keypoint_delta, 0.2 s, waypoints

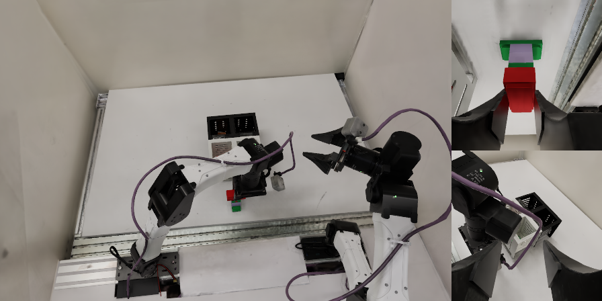R 209 602 389, -85 7 53, 50 -22 84, 51. L 21 874 375, -2 100 -2, 11 -2 -99, 31. Camera 966, -2 85 53, 100 2 0

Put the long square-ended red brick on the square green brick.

R500499500498504495501503503 L499517499495500508498500487
